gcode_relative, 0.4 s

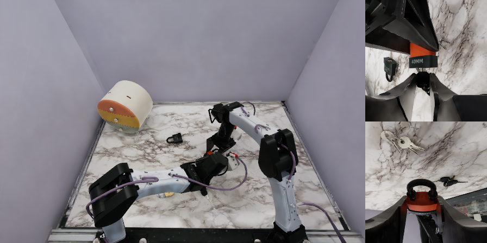R 337 -75 88, -19 18 -97, -76 -65 3, 43. L 294 -42 104, 75 -34 -56, -66 -42 -62, 21. Camera -106 35 824, 66 3 -75, 1 -100 -3

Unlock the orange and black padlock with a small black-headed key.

T1 G91 G1 X0.0 Y0.3 Z0.0 A0.2 B0.1 C0.0 S0.0
T2 G91 G1 X0.2 Y0.0 Z0.1 A0.1 B0.2 C0.1 S36.3
